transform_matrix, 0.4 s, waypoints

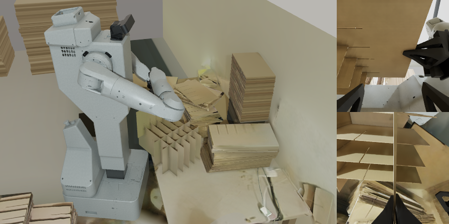R 283 160 324, 9 9 -99, -77 63 -1, 2. L 248 273 290, 28 -96 -1, 0 -1 100, 71. Camera 514 -1540 1420, -8 82 -56, 99 10 0
right matrix: -0.627 -0.774 0.087 0.283 -0.768 0.633 0.093 0.160 -0.127 -0.009 -0.992 0.324; gripper: 0.002
left matrix: 0.961 -0.001 0.278 0.248 0.278 -0.008 -0.961 0.273 0.003 1.000 -0.007 0.290; gripper: 0.071

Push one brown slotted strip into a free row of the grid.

right matrix: -0.626 -0.775 0.089 0.284 -0.768 0.632 0.101 0.162 -0.135 -0.005 -0.991 0.308; gripper: 0.000
left matrix: 0.961 0.000 0.276 0.248 0.276 -0.009 -0.961 0.273 0.003 1.000 -0.008 0.290; gripper: 0.072
